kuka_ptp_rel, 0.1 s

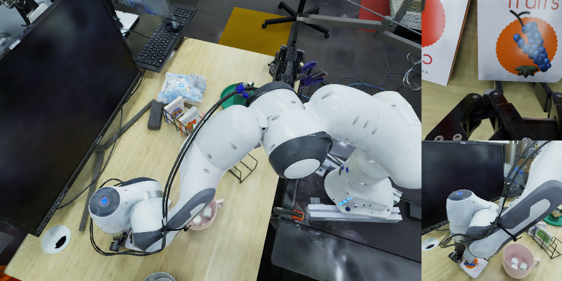R joints 24 56 8 -79 -15 142 29, 657 371 12, 12 2 -99, -14 99 0, 44. Camera 319 494 972, 17 -49 -85, -95 -32 0

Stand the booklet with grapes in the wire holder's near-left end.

PTP_REL {A1 0.30, A2 -0.73, A3 -0.36, A4 -1.31, A5 0.10, A6 0.37, A7 1.74}
